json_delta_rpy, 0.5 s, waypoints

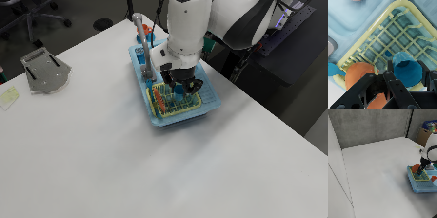R 545 21 135, -1 2 -100, -33 94 2, 40. Camera 818 228 657, -32 -33 -89, -73 68 1

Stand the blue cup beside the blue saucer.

{"arm": {"position": {"x": -4.4, "y": -3.7, "z": 23.7}, "rotation": {"roll": -0.6, "pitch": 0.0, "yaw": 0.0}, "grip": 0.23}}
